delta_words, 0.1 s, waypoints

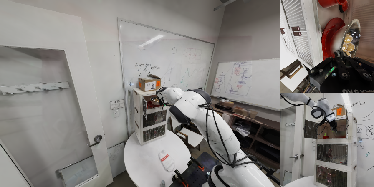R 263 455 1007, -25 65 72, -17 -76 63, 9. Camera 1118, -1 31 95, 100 2 0

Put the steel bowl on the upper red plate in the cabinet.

R left 4 down 26 away 46 ccw 4 tipright 2 close 9
